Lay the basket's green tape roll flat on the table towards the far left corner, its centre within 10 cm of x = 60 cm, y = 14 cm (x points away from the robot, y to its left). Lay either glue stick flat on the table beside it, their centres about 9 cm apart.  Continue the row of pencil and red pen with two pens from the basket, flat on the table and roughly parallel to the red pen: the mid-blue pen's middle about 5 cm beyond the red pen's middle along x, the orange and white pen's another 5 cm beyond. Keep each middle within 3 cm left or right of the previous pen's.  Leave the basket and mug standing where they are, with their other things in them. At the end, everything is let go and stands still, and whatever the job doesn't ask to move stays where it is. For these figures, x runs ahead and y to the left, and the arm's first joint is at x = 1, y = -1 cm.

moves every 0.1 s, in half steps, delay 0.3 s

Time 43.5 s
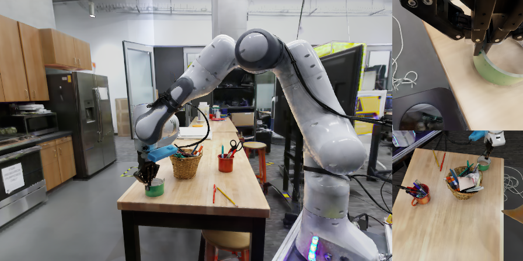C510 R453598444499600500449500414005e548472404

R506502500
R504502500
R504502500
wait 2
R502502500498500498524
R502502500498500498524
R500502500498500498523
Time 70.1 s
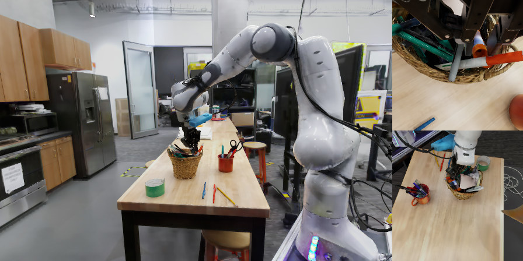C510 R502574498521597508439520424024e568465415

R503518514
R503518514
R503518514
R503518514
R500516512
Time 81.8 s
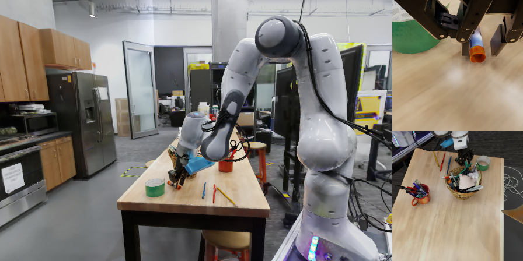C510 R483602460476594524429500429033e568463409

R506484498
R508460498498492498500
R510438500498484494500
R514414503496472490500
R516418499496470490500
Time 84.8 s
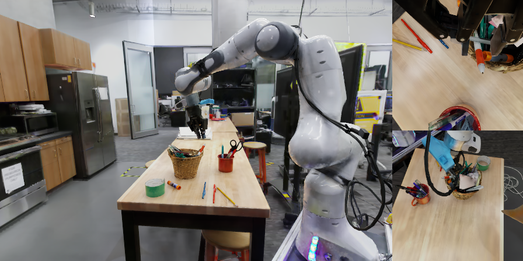C510 R511557501527596498564480426033e572464417

R494506512
R494502504
R496498498
R498496496
R500496496
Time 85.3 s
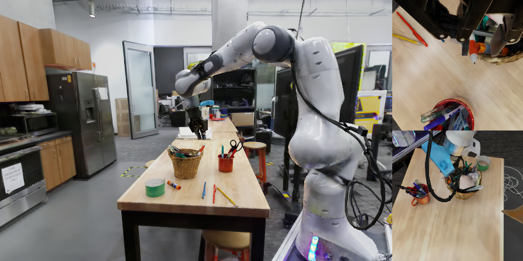C510 R512559505528596499565481426033e571466419

R502498496
R504498498
R504498498
R504498498
R504498496
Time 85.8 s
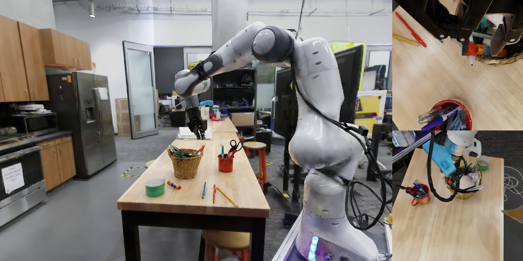C510 R511559505528596499565481426033e571466419

R504498496
R502498496
R502498496
R504500496
R504502496
R504502496
R502502496
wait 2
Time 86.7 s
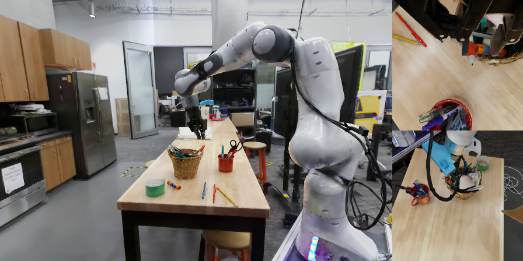C510 R511558505528596500565481426033e571465419

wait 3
R502510500500502500500
R506518500502504500500
R510530500502506498500
R512536498502508498500
R510530500502508498500
R506528502502506498500
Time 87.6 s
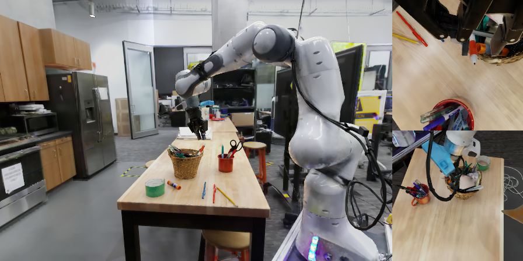C510 R512560504528596499565481426033e571465418

R504524504
R502522504
R502522506
R502524506
R502520506
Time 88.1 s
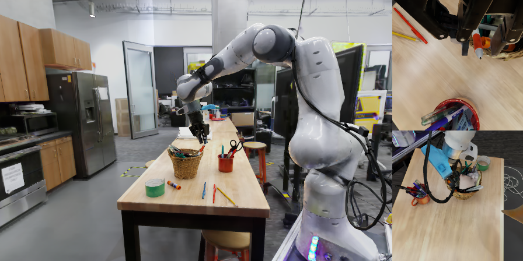C510 R514565504529596499563480425033e571465418

R500518506
R500518508
R498514508
R498512508
R496508508
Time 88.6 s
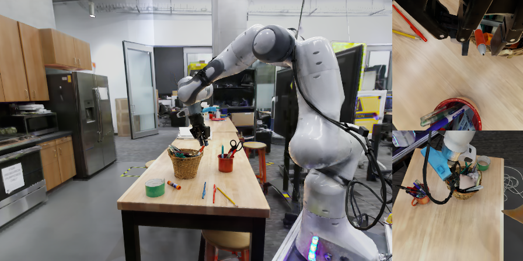C510 R515567503529596499563480425033e571465419

R496508508
R496508508
R496506508
R496506506
R496506506
R496504504
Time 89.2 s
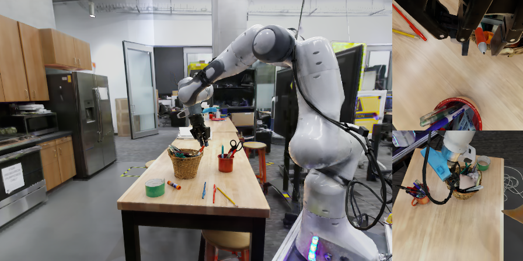C510 R515568503529596499563480425033e571465419

R496500504
R496498504
R496496504
R496496502
hold
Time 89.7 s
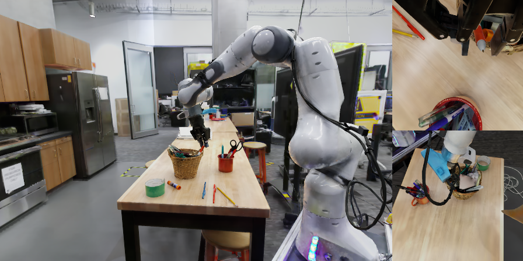C510 R515569504529596499562481424033e571466419

hold
hold
hold
hold
hold
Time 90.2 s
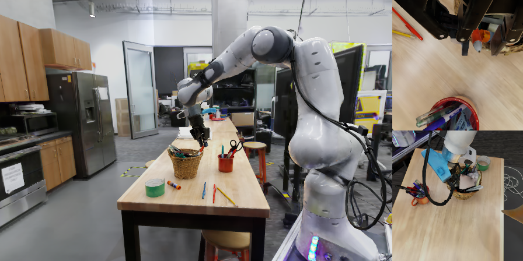C510 R514569504529596499562481424033e571466420

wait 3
R502500500500500500466
R502500500500500500466
R502500500500500500469
R502500500500500500480
R500500500500500500489
R500500500500500500489
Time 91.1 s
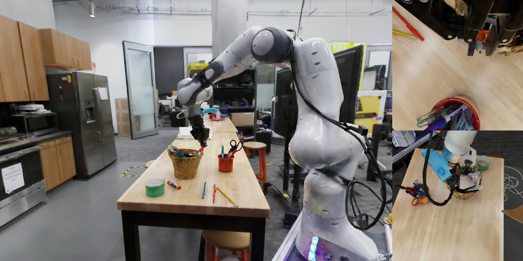C510 R514569504529596499562481424015e571466420

R500500500500500500489
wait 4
R500496500
R500492500
R502484500
R502476500
R506468506
R512462512
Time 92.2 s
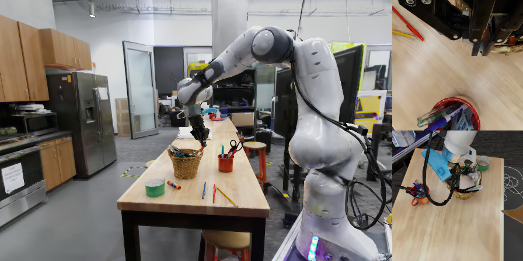C510 R515568504529596499562480424010e571466420

R523454521
R531450529
R539440539
R546432544
R544420542500494502490
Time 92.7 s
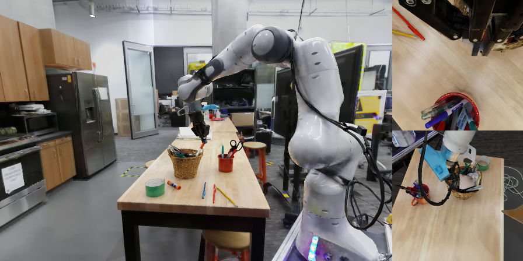C510 R516563507529596499560481423010e572466420

R539408539500494502490
R529416527498494502490
R519426517498494502490
R508454508498494502490
R502476500498494502490
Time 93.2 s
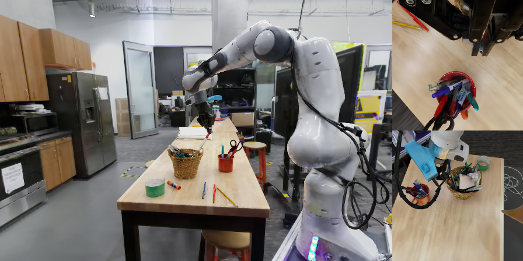C510 R524549516529596500560481422010e574465420

R500492498496494502490
R500498496496494502490
R500498496496494502490
R500498498498494502490
R500498498
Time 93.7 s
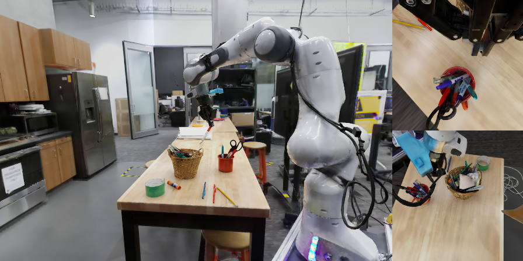C510 R525544517530596500560481422010e574465420

R498498496
R496498496
R494498494
R496498496
hold
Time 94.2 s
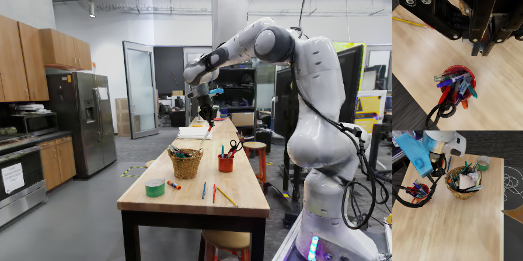C510 R526544517530595500562480424010e574465420

hold
hold
hold
hold
hold
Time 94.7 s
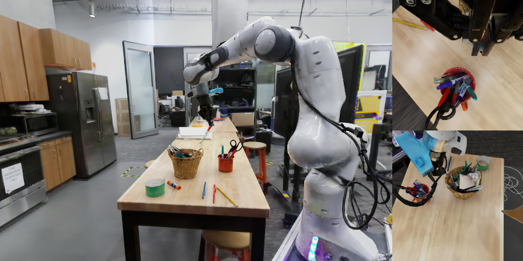C510 R525543517529596500562481424010e575464419

R498502490498508506490
R493502482496514512490
R487504464493534524490
R484504451493550536490
R479508433496574544490
R479512421500590546490
R481520411506602542490
R482530403509610536490
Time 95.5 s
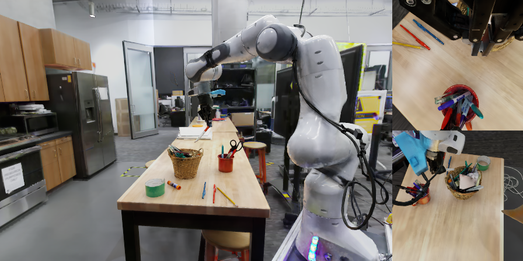C510 R521544511511599490550486414010e577462415

R484536397513614532490
R486540394515618527490
R484542389515618525490
R484542385515618525490
R481540373517618521490
